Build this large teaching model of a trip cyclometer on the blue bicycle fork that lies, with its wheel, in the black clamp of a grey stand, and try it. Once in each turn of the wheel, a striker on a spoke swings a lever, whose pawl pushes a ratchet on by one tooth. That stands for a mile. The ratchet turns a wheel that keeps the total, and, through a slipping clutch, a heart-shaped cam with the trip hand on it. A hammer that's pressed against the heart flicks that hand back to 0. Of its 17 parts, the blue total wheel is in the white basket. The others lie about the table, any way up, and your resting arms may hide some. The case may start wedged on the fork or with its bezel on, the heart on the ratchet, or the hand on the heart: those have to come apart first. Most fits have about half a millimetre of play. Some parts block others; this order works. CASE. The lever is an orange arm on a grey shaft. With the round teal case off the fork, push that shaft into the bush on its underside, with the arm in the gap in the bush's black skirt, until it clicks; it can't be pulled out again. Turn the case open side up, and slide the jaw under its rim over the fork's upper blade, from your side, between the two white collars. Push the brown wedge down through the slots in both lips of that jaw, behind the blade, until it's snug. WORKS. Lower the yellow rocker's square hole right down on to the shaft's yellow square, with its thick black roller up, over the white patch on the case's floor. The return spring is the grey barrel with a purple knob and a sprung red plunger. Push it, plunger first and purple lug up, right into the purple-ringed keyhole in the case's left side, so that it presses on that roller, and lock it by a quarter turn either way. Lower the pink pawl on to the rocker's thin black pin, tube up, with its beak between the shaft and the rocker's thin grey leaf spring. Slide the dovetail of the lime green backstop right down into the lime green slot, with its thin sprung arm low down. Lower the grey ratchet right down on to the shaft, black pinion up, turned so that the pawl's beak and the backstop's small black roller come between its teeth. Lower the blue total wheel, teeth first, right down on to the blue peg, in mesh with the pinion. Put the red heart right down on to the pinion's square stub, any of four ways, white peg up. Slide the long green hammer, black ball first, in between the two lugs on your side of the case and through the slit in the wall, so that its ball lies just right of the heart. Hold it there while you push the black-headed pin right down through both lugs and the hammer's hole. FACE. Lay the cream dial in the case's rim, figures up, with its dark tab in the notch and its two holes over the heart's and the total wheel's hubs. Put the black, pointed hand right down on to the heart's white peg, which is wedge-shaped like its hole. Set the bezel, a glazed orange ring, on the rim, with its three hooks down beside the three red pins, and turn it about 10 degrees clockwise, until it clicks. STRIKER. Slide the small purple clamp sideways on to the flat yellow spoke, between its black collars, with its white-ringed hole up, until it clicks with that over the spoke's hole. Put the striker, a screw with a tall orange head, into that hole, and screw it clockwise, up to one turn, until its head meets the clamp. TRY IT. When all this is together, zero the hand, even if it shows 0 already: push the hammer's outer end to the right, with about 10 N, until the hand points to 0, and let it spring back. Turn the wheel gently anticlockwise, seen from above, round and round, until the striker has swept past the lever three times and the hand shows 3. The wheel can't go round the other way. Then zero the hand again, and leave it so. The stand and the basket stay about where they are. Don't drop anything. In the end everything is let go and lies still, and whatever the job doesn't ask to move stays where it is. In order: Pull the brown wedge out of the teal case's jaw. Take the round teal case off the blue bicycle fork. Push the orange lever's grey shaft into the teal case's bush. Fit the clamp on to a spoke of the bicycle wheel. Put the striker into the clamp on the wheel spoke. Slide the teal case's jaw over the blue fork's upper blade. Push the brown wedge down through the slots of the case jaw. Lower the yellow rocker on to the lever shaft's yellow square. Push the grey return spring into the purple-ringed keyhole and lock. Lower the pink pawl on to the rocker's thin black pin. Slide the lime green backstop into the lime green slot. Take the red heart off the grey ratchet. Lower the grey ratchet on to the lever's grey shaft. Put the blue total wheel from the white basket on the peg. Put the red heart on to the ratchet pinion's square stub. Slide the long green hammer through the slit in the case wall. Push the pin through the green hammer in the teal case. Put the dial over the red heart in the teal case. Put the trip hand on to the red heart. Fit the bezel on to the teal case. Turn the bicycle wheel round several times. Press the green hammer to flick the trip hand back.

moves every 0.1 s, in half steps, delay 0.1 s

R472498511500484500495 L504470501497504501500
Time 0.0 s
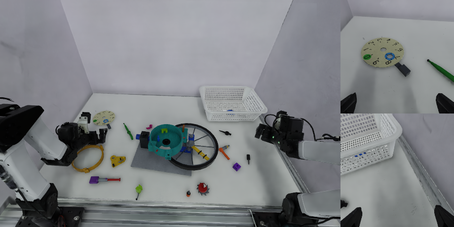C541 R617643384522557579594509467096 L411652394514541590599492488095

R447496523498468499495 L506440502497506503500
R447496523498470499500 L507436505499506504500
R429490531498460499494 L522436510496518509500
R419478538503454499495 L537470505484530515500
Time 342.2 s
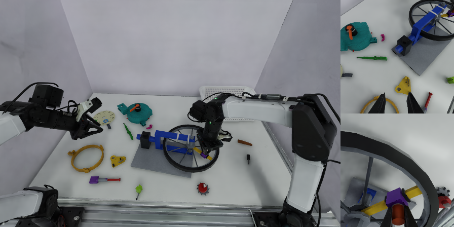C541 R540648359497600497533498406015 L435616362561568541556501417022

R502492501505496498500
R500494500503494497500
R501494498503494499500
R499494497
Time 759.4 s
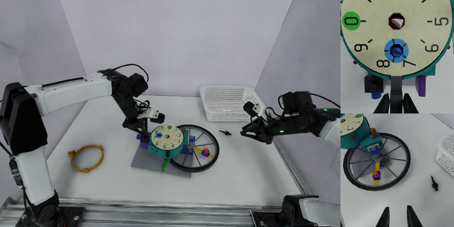C541 R572617358439567543558500582023 L478626365534594494480501402013

L499502502501504503490
L497502503
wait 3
L497490501
L497478501
L497466501
L499454504
L499458502
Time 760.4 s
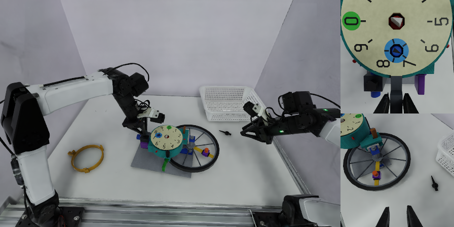C541 R572617358439567543558500582023 L477625365531595493480499402013

L504462501
L504470500504502495490
L506474502504502495490
L507472503505502493490
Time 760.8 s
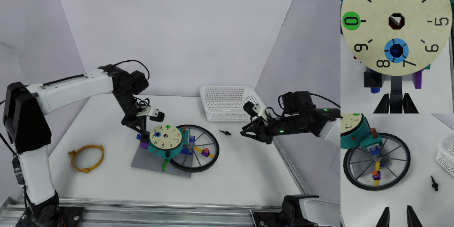C541 R572617358439567543558500582023 L476623364530595492481498402013

L509476505505502493490
L506484502502502494490
L504490500
L503492497
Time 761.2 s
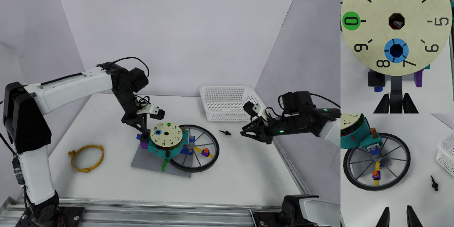C541 R572617358439567543558500582023 L477621365531595494480500402013

L503494497
L503494497
L503496497
L503496497
L503496499
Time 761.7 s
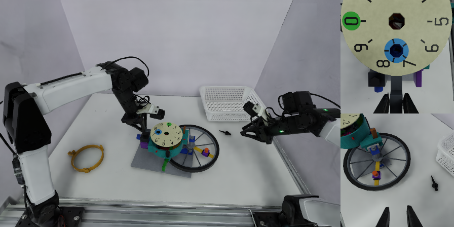C541 R572617358439567543558500582023 L477621365531595494480500402013

L503496499
hold
hold
hold
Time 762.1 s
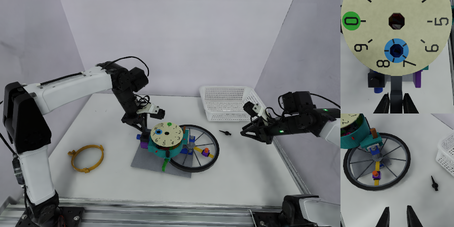C541 R572617358439567543558500582023 L477620365532594493479500402013

hold
L500502500
L500504500
L500504500
L499504502
L499504502
L499504502
L500504500
L500504500
L500504500
L500504500
L498504499
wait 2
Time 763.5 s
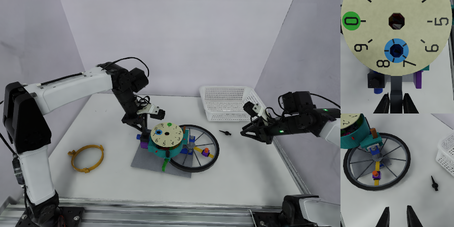C541 R572617358439567543558500582023 L477621365532594493479500402013

hold
hold
hold
hold
hold
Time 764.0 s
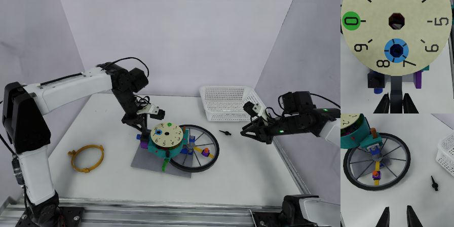C541 R572617358439567543558500582023 L477621365532594493479500402013

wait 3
L499504502
L499504502
L499504502
L499508502
L499510502
L499512502
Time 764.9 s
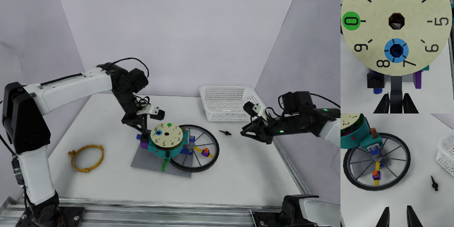C541 R572617358439567543558500582023 L477622364532595493479500402013

L500510504
L502508505
L502506505
L501510503
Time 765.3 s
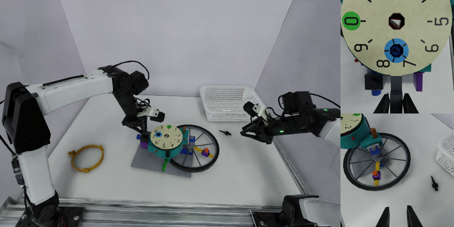C541 R572617358439567543558500582023 L477624364532595493479499402013

L501512503
L501516503
L502510505
L501506503
